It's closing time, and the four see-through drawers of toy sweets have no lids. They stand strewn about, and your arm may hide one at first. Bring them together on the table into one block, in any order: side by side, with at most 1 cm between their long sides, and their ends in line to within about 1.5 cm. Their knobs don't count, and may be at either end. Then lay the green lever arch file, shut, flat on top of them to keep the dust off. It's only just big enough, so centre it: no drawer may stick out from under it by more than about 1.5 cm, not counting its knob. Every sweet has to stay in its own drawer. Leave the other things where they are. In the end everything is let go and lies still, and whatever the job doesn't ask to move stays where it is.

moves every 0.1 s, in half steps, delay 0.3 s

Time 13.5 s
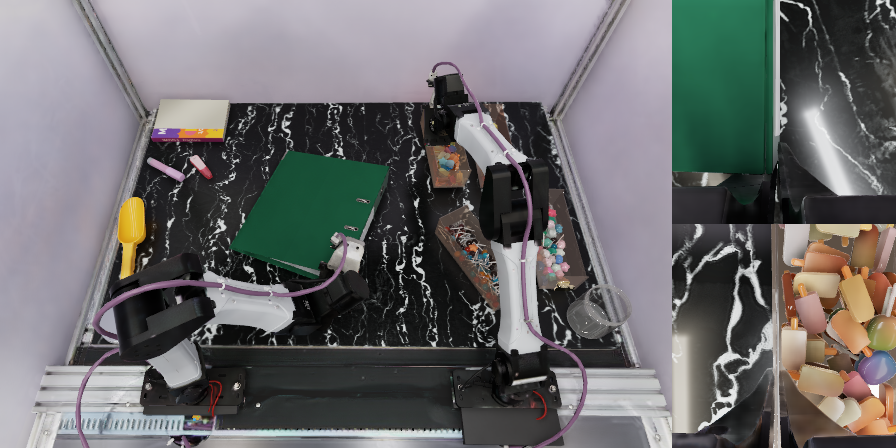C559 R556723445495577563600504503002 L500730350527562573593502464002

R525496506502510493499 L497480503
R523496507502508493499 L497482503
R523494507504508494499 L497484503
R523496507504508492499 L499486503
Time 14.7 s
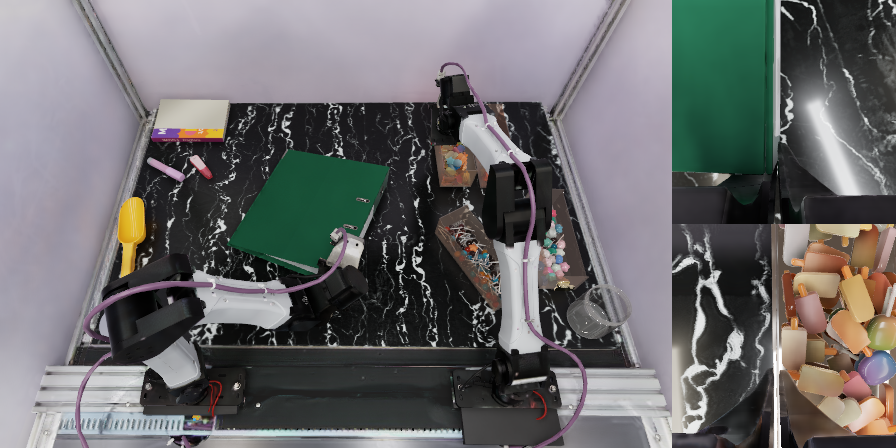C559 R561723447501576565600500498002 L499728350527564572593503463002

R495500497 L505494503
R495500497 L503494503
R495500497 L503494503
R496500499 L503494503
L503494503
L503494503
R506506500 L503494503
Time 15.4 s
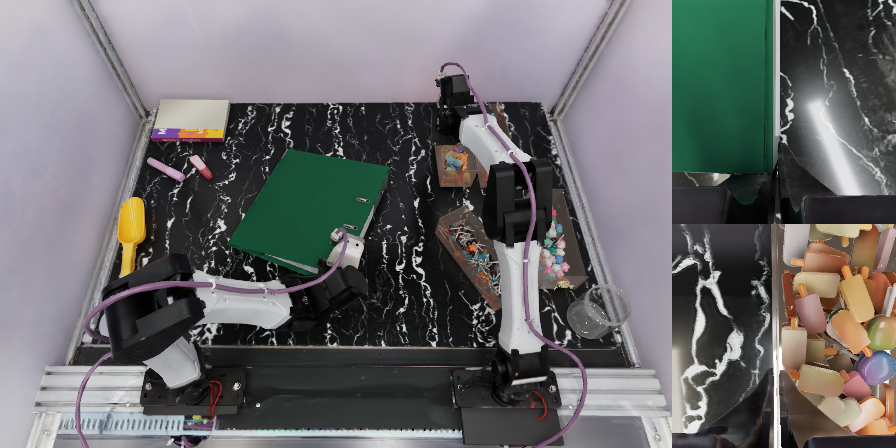C559 R561723446501576565600500498002 L499728350527564572593503462002

R515510501 L503494503
R515510501 L503494503
R517512501 L503494503
R521512501 L503496503
R522514503 L503496503
R522512503 L503496503
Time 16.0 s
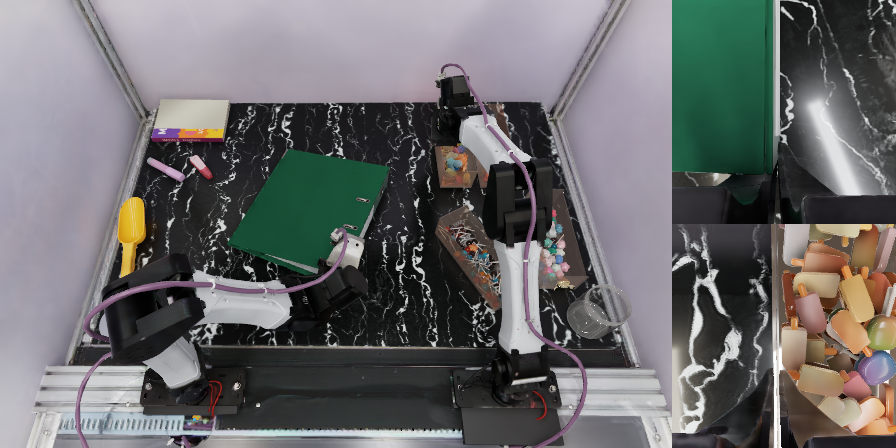C559 R562724446501576565600500497002 L499728350527564572593503462002

R520510504 L503496503
R520510502 L501496504
R515512501 L502496506
R511508501 L501496504
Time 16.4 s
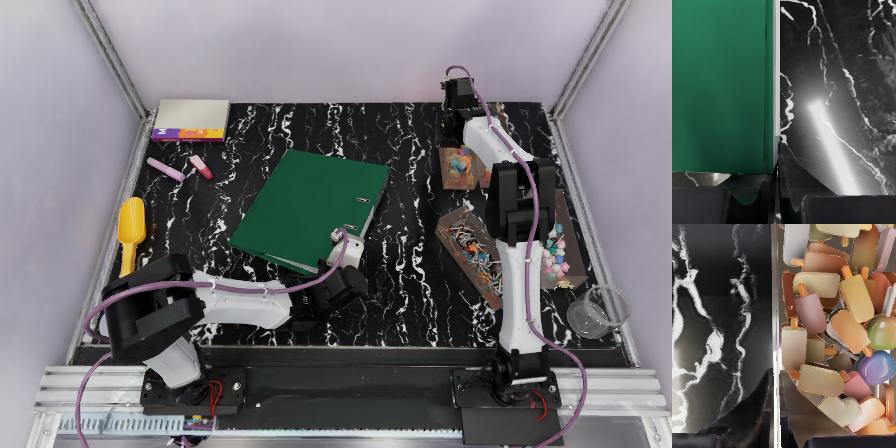C559 R565725446502576565600500496002 L499728350527564572593503462002

R508508499 L503496503
R506510500
R504508499
R504510499
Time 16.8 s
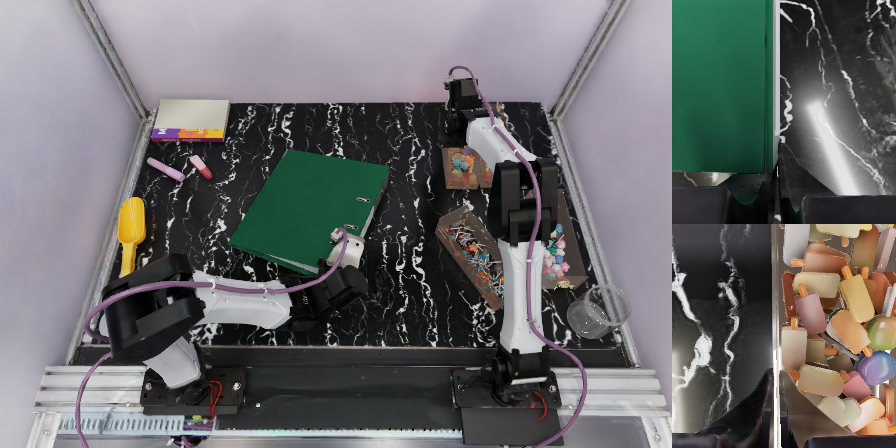C559 R566725447502576565600500496002 L499727351527564572593503462002

R504510499
R504508499
R504508499
R501508497
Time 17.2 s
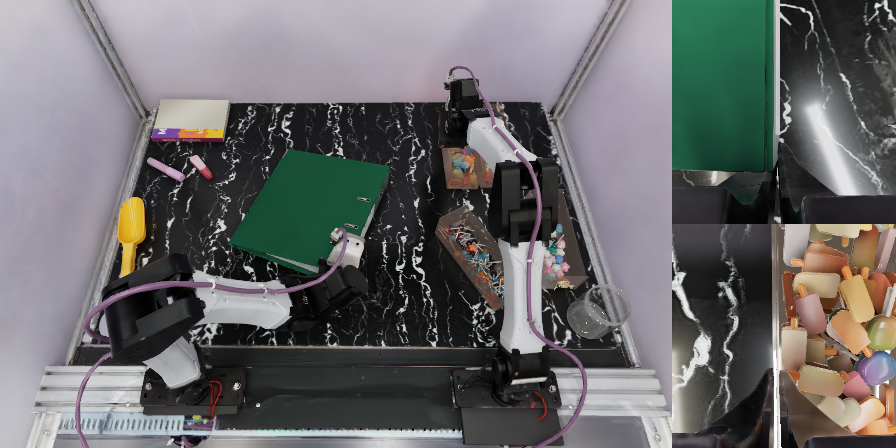C559 R566725447501575566600500498002 L499727351527564572593502463002

R499508498
R499508496
R499508496
R499506498
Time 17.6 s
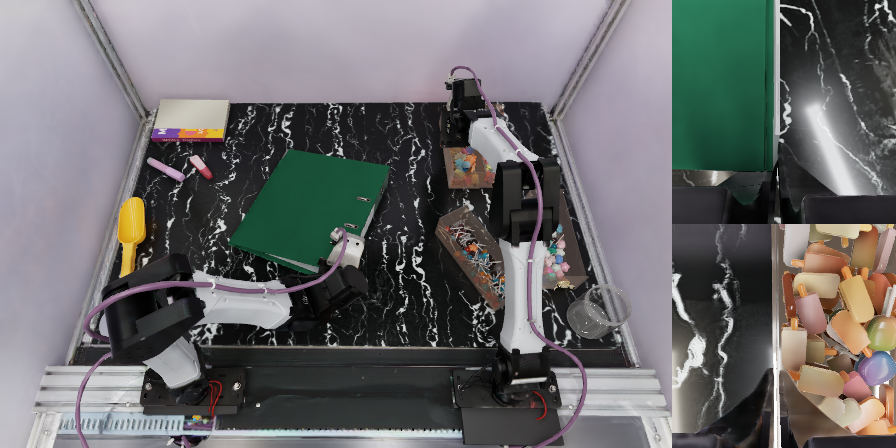C559 R567725447501575566600500498002 L499727351527563572593503463002

R499508498
R499506498
R499506496
R499506496
R499506498
R499504498498502501531 L495500497
R499502498498502501531 L488498495500502500499
R498484486498502501526 L474496490498508501499
R498466473 L459496484498512501499
R497446451496500501500 L438502478496518506499
R495432434496498501500 L428512473492522507498
R495446441 L441520473490522508498
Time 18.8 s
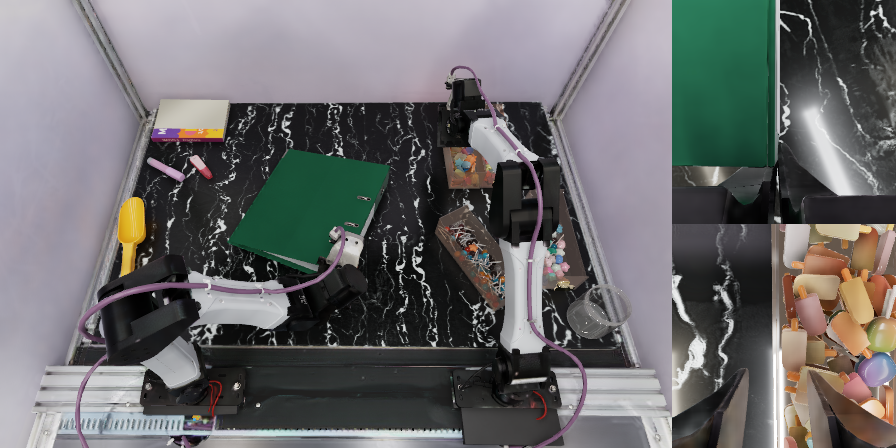C559 R567724447501575566600500498032 L498724351529561573593501462002

R495468428494494502500 L443528468489524510498
R493496414492488501500 L445532465487528511498
R494518397487484500500 L439536461485530513498
R491510402494480500500 L432538459485534511498
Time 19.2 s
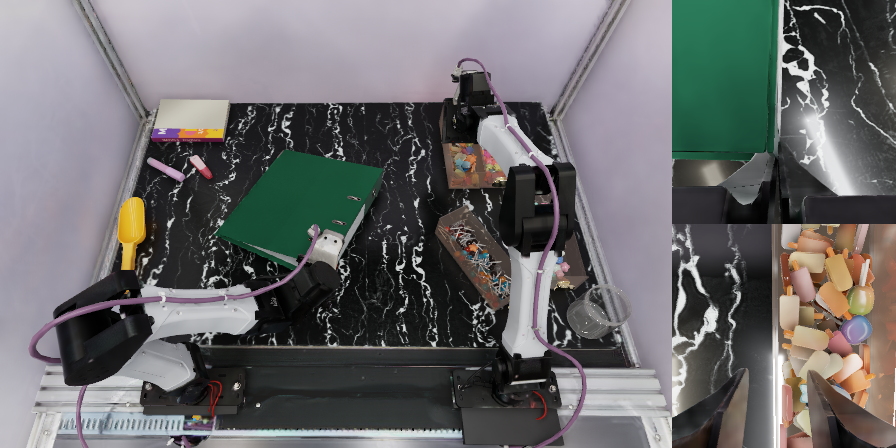C559 R567711441500571570600501499032 L490720350533559574591501459002

R490496413501478502500 L429540458485536513498
R491494415503478501500 L429544458483536514498
R494494416503478501500 L431548457483538514498
R493498414503478501500 L433552455485540513498
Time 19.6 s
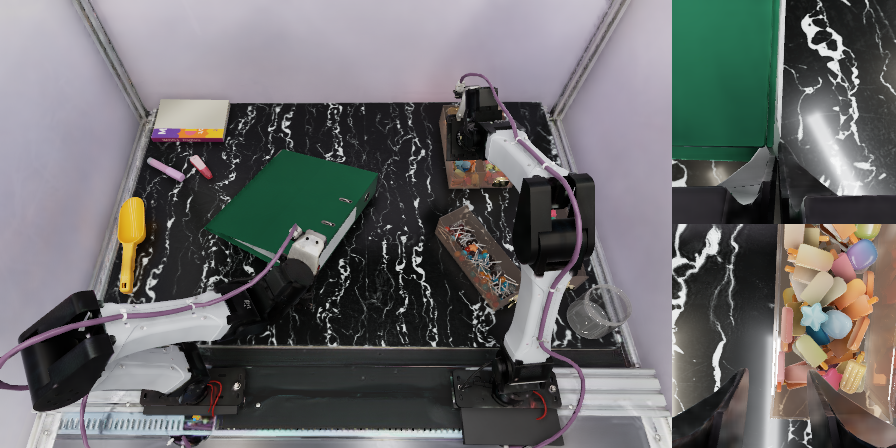C559 R567712423496575566600500506032 L480719350538559571588501452002

R493504414501478502500 L436558453485542511498
R494508410499478503500 L438560453485542511498
R492508410499476503500 L445560453484544509498
R492510410499476503500 L450560451484546507498
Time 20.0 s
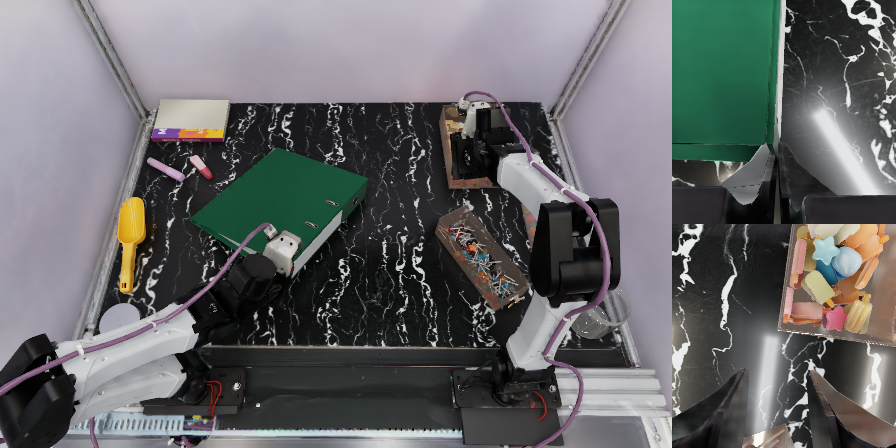C559 R567709408489573568599500516032 L467718349543558569584503446003

R491510408497476503500 L459564450483546506498
R490512406497476503500 L466568448484546501498
R490514406494476502500 L474570445483548499498
R489518401492476502500 L482572445484546495498
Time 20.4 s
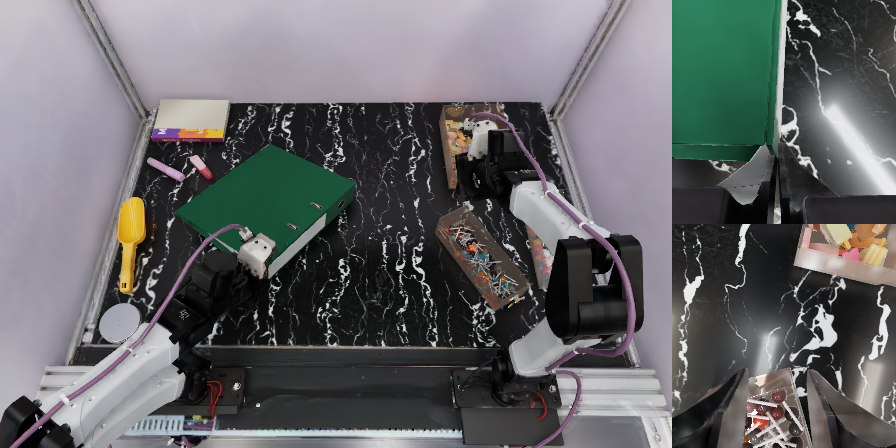C559 R567707396483571569597500524032 L457719350546557568581505441003

R488520399490476501500 L492570442483546493498
R490526398488476502500 L502568442482544491498
R490532419484480503500 L516556444484540489498
R489534428482482502500 L526552443483536487498
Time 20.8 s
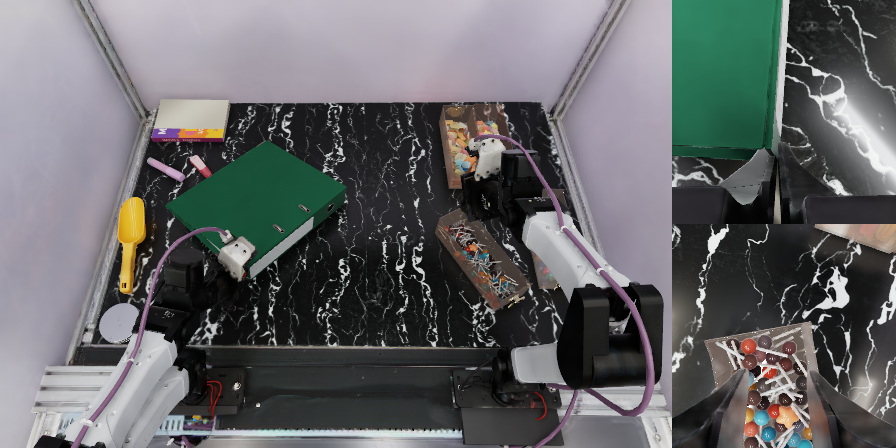C559 R567704383477567571594498533032 L448722351549556566576508436003

R489538434480484502500 L531546446484532484498
R488542432480486502500 L531542448484528484498
R490538436482488504500 L534538449484528482498
R490536444482488504500 L534536451484526482498
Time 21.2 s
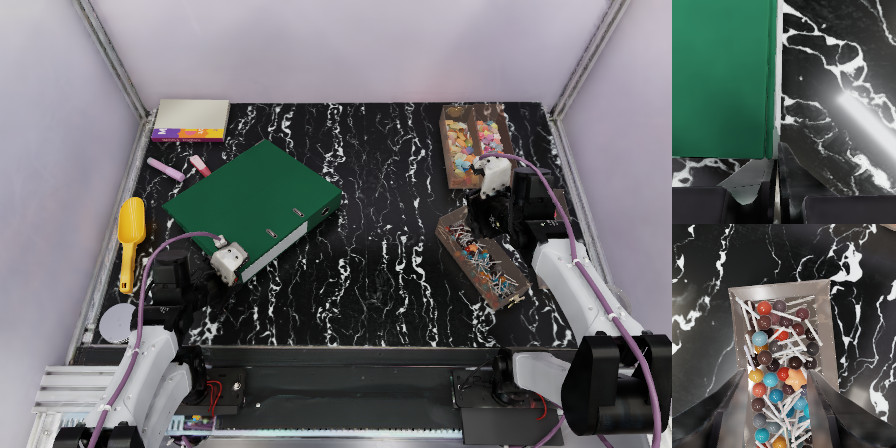C559 R566703375472566570592497540032 L445726350552558562572509431003

R490536451480490504500 L534534451483524480498
R491536454480490502500 L537534452485524480498
R492538456480490502500 L537532452485522480498
R492538456480492502500 L537532452485522480498
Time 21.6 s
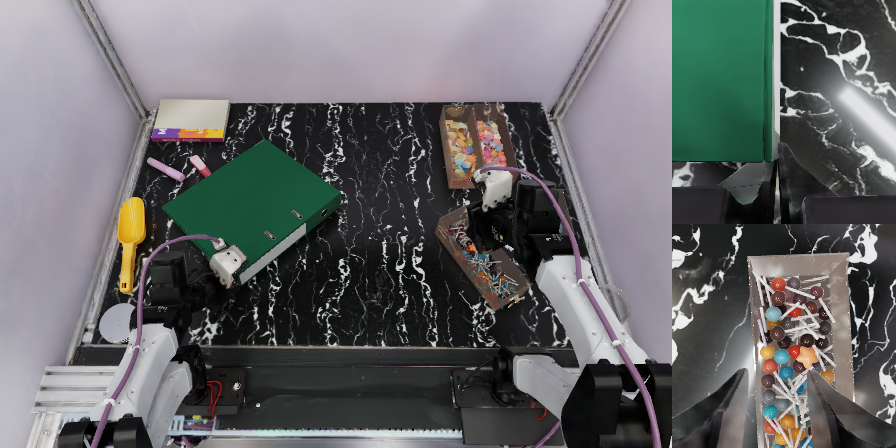C559 R566703369470565570590496543032 L444727350553558561570510429002

R492536456480492504500 L538530454485522480498
R492536463480494504500 L538530454485522480498
R492536469480494504500 L538528454485522480498
R491538473480494504500 L538528454485522480498
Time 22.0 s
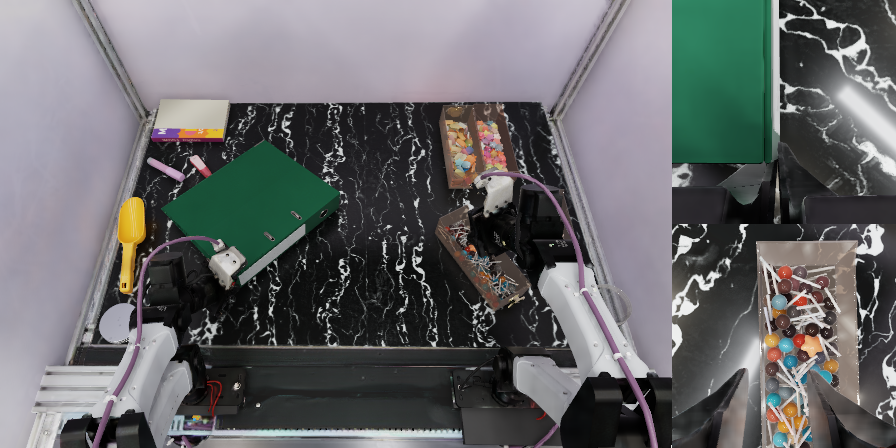C559 R566703366469565569589495545032 L443728349554558561570509429002

R492538475480496504500 L537522458487520481498
R492538475480496504500 L535510465490518482498
R493536477480496504500 L531504473493514485498
R493534479482496504500 L527496481496512487498
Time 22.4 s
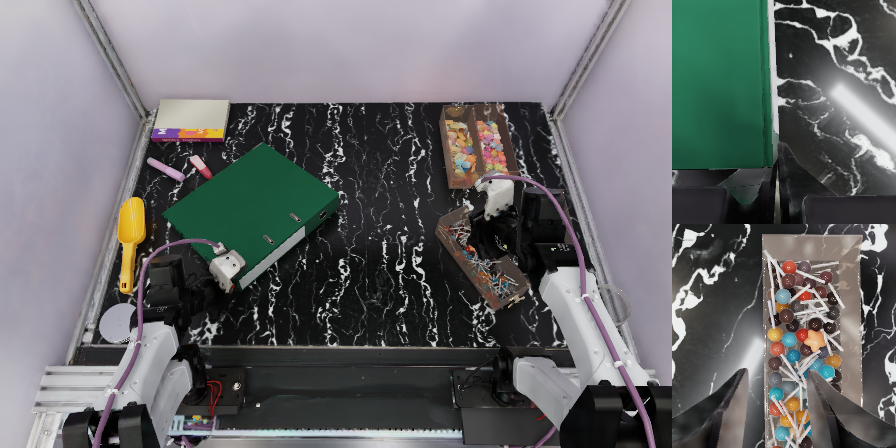C559 R566703365468565569589495546032 L444731347557559557568505427002

R495526485486498502500 L526496483496512487498
R497514490492498501500 L520496485496510489498
L519496487497508490498
L514494491498506492498
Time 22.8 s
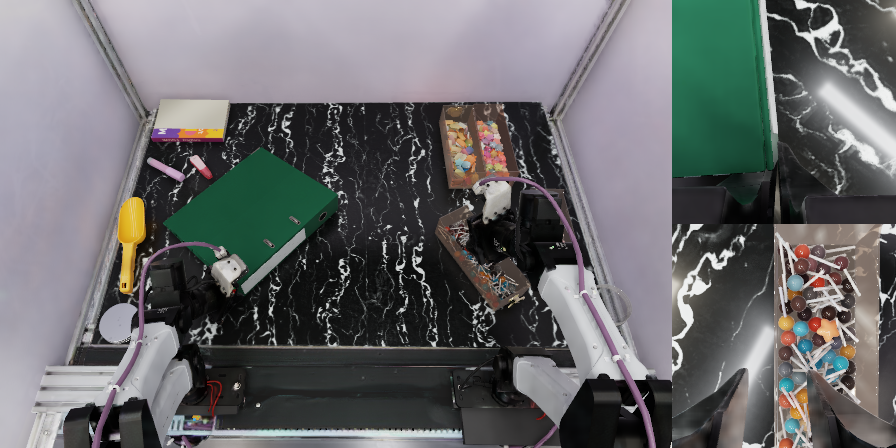C559 R565707363466570563588500547032 L445732345559559555567503425003

R499496504 L510494497501504496498
R499494504 L508494498
R499494504 L506494500
R499494504 L504496501
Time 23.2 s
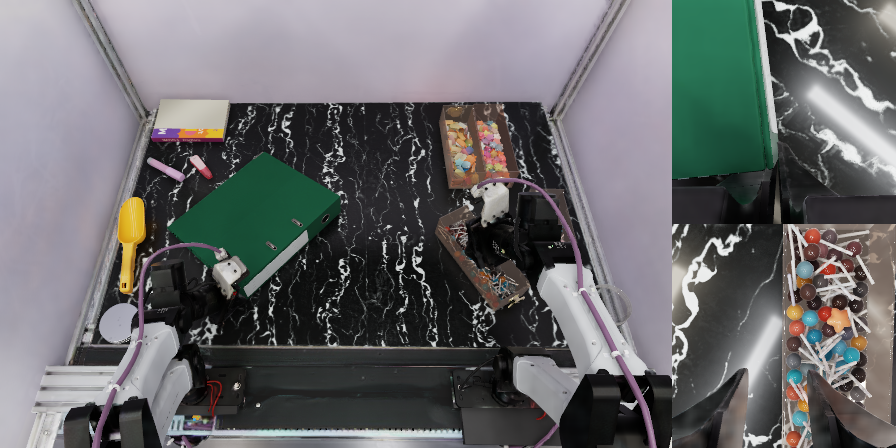C559 R565708362466571561588501548032 L447732344562558552564500423003

R499494504 L503496503
R499494504 L503496503
R499494504 L503496503
R499494504 L501496504
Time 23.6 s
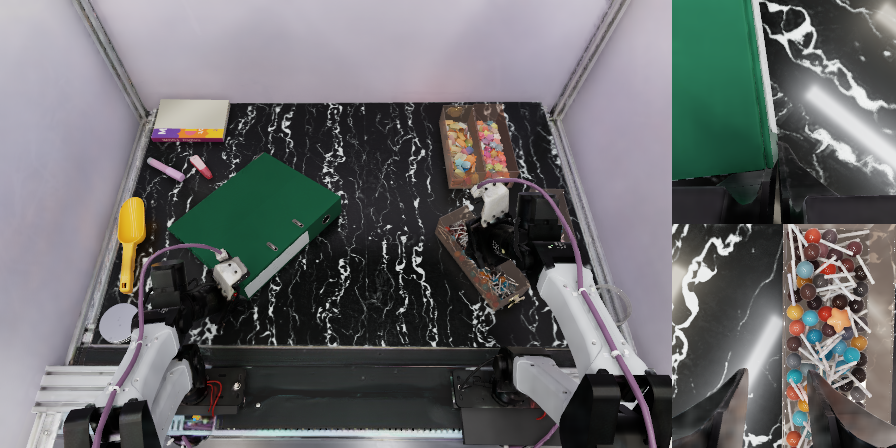C559 R565708362466571561588502548032 L448732343563558552563499423003

R501494504 L501496504
R502494506 L501496504
R502494506 L501496504
R501494504 L499496504
R501494504 L499496504
R501496504 L499496504
L499496504
L497496505
L497496505
L497498505
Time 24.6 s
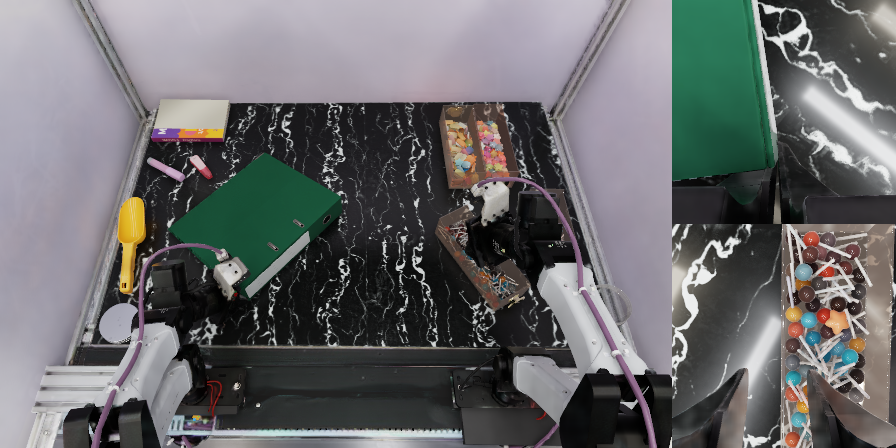C559 R565707362466571562588501548032 L448732343564557551563499423003

R501526502 L499498504
R501548502500502500500 L499498504
R502566499 L499498504
R502564493 L497498505
R503554495 L499498504
R502542499 L499498503
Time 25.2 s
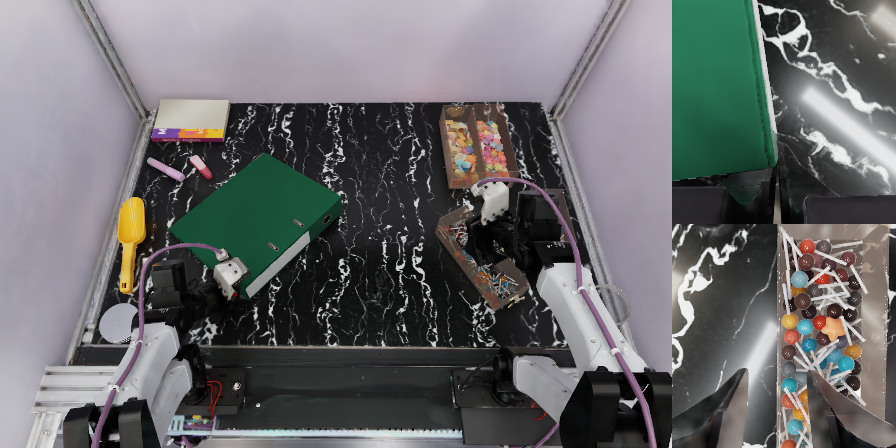C559 R565710363466570563588501548032 L448732343564557551563498423003

R502544499 L499498503
R502546493 L497498503
R502542493 L499498503
R502538493
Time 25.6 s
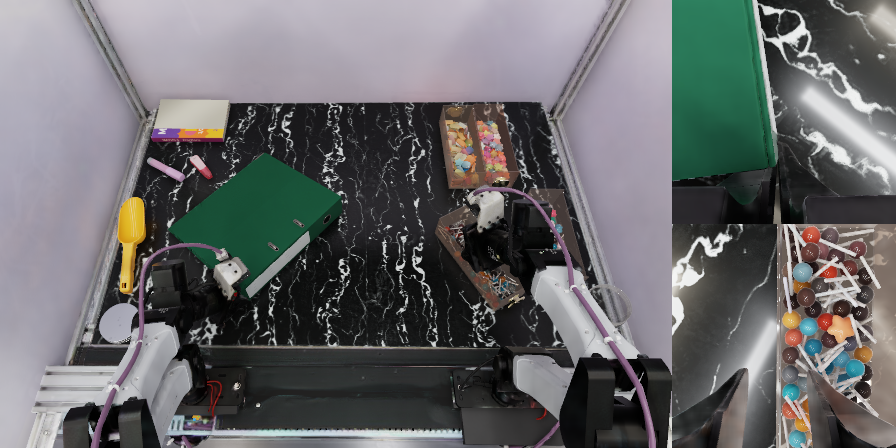C559 R565716363466570563588501548032 L448732343564557551563498423003

R502538493
R501538491 L499498503
R503536489 L499498503
R503530489
